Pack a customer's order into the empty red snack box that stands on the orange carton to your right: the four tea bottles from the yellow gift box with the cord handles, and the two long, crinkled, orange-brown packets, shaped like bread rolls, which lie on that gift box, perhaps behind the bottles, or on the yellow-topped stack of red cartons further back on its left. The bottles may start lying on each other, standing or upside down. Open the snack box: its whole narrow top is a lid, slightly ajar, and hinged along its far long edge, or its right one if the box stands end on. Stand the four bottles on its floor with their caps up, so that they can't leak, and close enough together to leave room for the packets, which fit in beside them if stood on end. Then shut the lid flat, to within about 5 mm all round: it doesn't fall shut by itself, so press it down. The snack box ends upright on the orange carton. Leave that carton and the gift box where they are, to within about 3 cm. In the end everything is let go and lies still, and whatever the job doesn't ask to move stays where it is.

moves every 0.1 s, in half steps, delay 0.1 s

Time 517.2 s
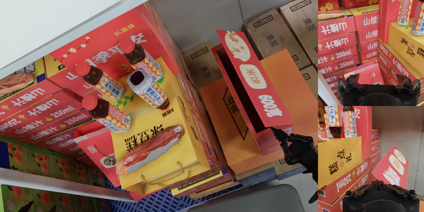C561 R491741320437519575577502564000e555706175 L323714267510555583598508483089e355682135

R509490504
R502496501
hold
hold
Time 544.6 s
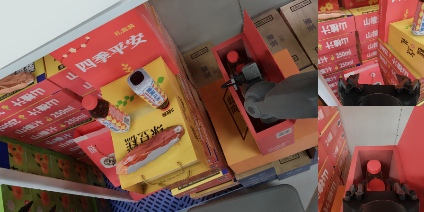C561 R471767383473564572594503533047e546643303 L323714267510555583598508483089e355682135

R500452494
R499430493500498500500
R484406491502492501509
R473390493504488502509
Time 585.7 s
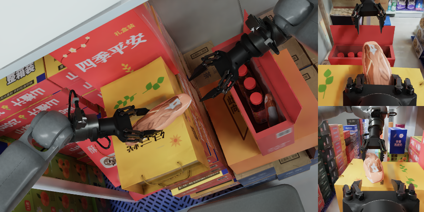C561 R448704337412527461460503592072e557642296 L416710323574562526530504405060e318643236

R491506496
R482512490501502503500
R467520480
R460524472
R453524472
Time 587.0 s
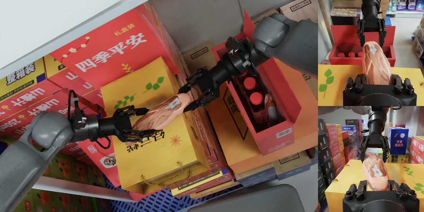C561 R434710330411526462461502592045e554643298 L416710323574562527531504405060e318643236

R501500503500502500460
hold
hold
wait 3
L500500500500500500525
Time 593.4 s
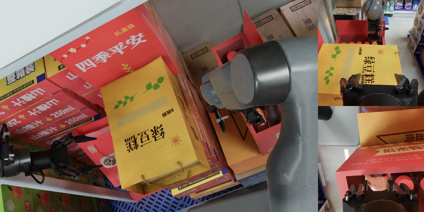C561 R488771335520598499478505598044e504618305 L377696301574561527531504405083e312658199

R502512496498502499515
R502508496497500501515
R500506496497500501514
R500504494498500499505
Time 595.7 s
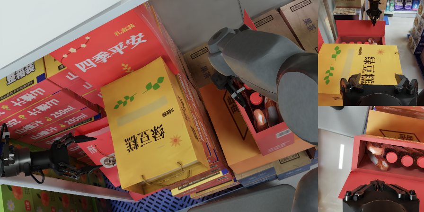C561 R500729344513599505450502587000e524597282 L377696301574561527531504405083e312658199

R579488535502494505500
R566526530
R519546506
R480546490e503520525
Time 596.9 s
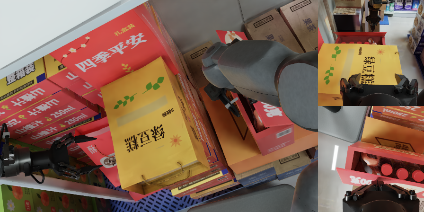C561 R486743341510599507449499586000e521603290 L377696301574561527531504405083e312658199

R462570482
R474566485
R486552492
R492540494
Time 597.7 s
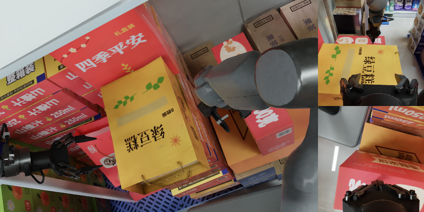C561 R480759337511599506448500586000e515612300 L377696301574561527531504405083e312658199

R497512501
R497512501
R497512501
R497512501
R497512501
R497512501
R497512501
R497512501
R497506501
R497498501
R497478501
R497458501
R495428502502500501540
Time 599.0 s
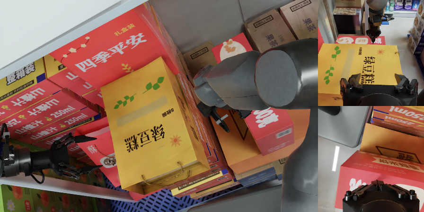C561 R479755337511599505448501585000e516609297 L377696301574561527531504405083e312658199

R492412503504500502540
R490406504504500502540
R490410502502500501540
R491432505504500502540
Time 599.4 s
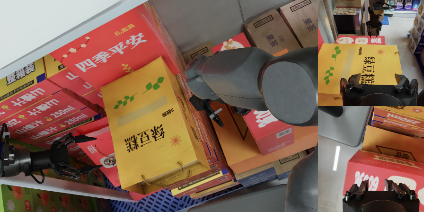C561 R478739336511599505448502585050e518602290 L377696301574561527531504405083e312658199

R492452508504500502539
R497476503502500501524
R498490504502500501511
R498496504
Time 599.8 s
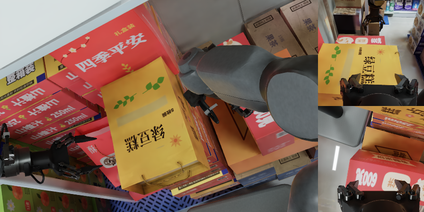C561 R478733336510599506448500585089e519599286 L377696301574561527531504405083e312658199

hold
hold
hold
hold
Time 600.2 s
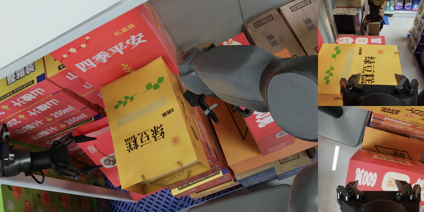C561 R477733336510599506448500585089e519599286 L377696301574561527531504405083e312658199

hold
hold
hold
hold
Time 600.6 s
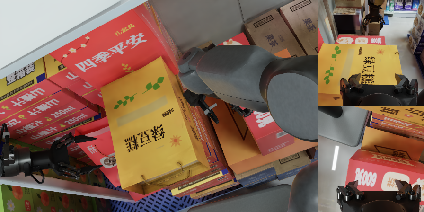C561 R477733336510599506448500585089e519598286 L377696301574561527531504405083e312658199

hold
hold
hold
hold
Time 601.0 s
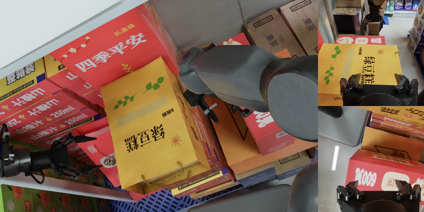C561 R477733337510599506448500585089e519598286 L377696301574561527531504405083e312658199

done
